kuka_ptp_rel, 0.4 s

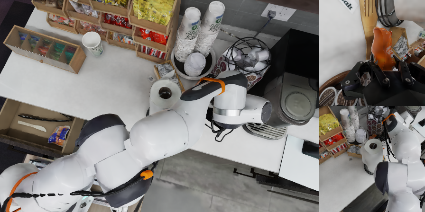R joints -50 50 -1 -74 39 105 -53, 540 -441 281, 32 53 -78, 16 79 60, 57. Camera 199 -334 1177, 27 6 -96, 23 -97 0

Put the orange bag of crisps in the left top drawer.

PTP_REL {A1 -0.10, A2 0.07, A3 0.16, A4 0.18, A5 -0.13, A6 -0.10, A7 0.19}
GRIP(55.9)
